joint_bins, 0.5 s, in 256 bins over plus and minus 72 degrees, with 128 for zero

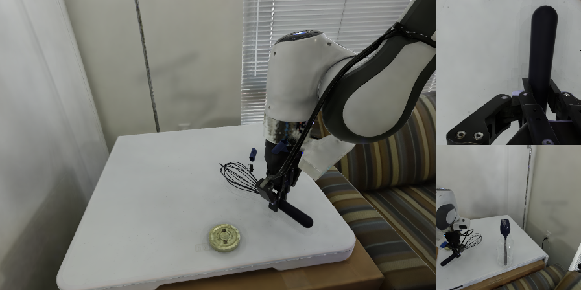R joints -16 42 23 -120 -36 155 33, 550 96 43, 0 0 -100, 0 100 0, 23. Camera 323 462 433, 66 -57 -50, -67 -75 -3

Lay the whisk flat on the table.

131 133 124 131 125 131 130 0
